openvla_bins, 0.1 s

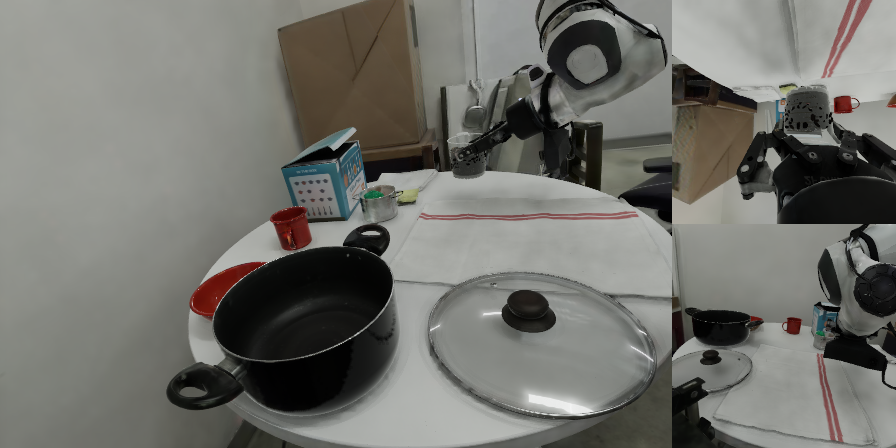R 285 -161 780, -60 32 73, -60 42 -68, 78. Camera 362, -22 -89 -39

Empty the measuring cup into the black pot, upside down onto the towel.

124 129 124 127 125 128 109
